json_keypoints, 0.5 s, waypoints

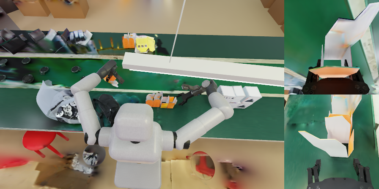R 392 -322 98, -15 71 -69, 99 11 -11, 72. L 603 306 87, 25 28 -93, -87 48 -9, 50. Camera -158 -42 1140, 49 3 -87, 5 -100 0
{"right": {"points": [410.0, -406.2, 180.7, 346.3, -326.6, 102.4, 437.0, -316.5, 92.8]}, "left": {"points": [572.8, 271.6, 198.3, 572.0, 322.4, 84.1, 633.1, 288.8, 90.2]}}

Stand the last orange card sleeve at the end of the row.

{"right": {"points": [409.9, -406.3, 180.7, 346.0, -326.8, 102.4, 437.3, -316.6, 92.7]}, "left": {"points": [505.0, 206.6, 210.8, 486.6, 191.1, 88.7, 548.8, 172.5, 99.4]}}
